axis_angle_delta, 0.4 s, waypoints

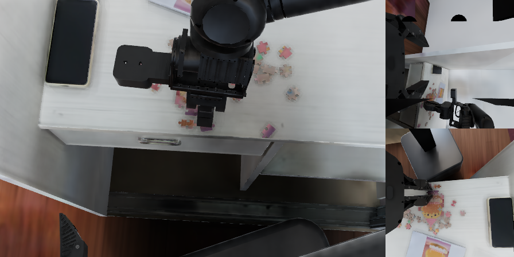R 363 -59 18, 0 0 -100, 91 -41 0, 14. L 267 234 157, 95 -15 -26, -16 -99 -2, 108. Camera 149 33 797, 24 -7 -97, -30 -95 0

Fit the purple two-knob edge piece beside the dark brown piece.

right position: 0.0 0.0 0.0; rotation: 0.03 -0.47 -0.88 0.6; gripper: 2.9
